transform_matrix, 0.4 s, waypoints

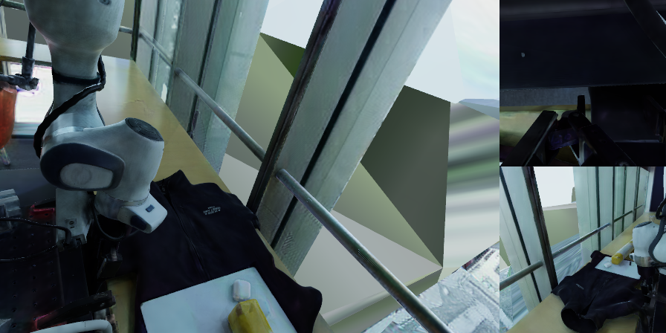R 366 30 41, -19 0 -98, 0 100 0, 60. Camera 305 -414 608, 56 67 -48, 82 -49 29
matrix: -0.982 -0.002 -0.191 0.366 -0.003 1.000 0.002 0.030 0.191 0.002 -0.982 0.041; gripper: 0.060

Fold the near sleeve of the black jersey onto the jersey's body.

matrix: -0.986 -0.010 -0.169 0.354 -0.010 1.000 -0.003 0.030 0.169 -0.001 -0.986 -0.011
